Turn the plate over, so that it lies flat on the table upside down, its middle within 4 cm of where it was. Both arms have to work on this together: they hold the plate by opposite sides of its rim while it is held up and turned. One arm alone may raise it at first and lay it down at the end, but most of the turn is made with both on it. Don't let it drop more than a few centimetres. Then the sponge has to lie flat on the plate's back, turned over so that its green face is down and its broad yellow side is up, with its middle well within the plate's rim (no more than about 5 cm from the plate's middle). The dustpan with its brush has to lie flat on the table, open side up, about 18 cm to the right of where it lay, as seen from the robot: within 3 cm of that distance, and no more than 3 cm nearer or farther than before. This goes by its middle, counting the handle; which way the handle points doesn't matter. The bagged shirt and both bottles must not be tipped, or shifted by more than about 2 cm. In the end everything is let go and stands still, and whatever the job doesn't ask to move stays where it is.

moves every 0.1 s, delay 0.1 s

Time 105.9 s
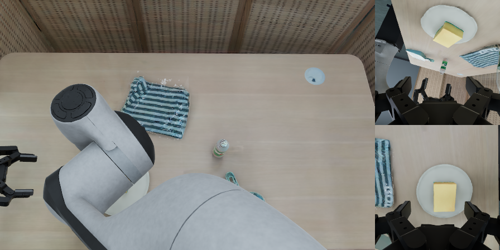C569 R459679298498600499482498402085e537562225 L411673288587548508478523595085e414562216

R507504494501498497500
R506503495501498498500
R506502496501498498500
R505501496
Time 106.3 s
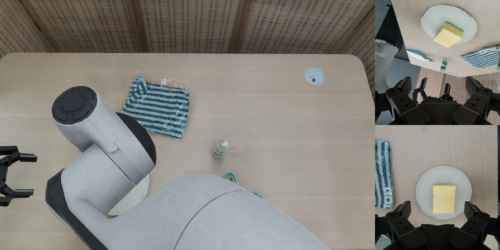C569 R460679297499600499483499401085e538562225 L411673288587548508478523595085e414562216

R503500497
R502499498
R501498499
R501498500
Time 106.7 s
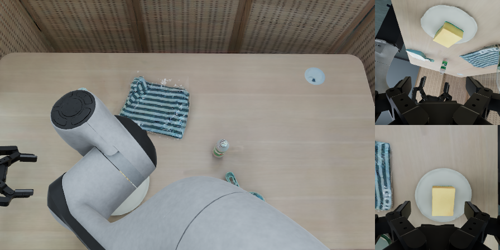C569 R461680296500600499484500401085e538562225 L411673288587548508478523595085e414562216

hold
hold
hold
hold
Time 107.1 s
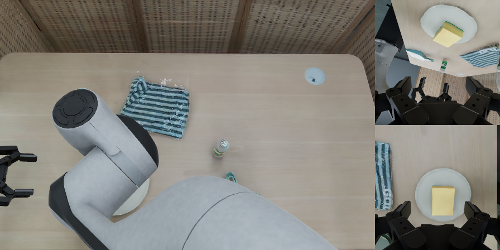C569 R461679296500600499484499401085e539562225 L411673288587548508478523595085e414562216

hold
hold
hold
hold
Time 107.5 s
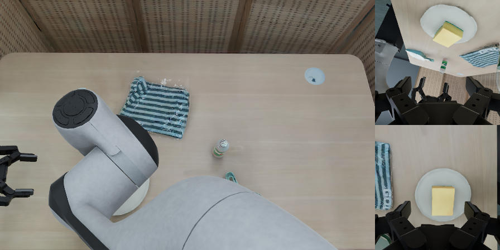C569 R461679296500600499484499401085e539562225 L411673288587548508478523595085e414562216

hold
hold
hold
hold
